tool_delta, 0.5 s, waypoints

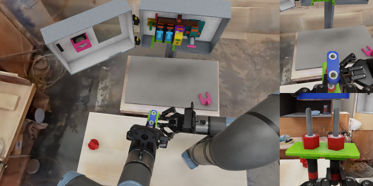R 34 824 181, -96 24 14, 14 -1 99, 16. L 16 696 135, 18 70 69, 97 -3 -23, 22. Camera 1769, -3 94 35, 100 3 0

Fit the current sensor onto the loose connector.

R500500499500500500484 L495499502500500500478
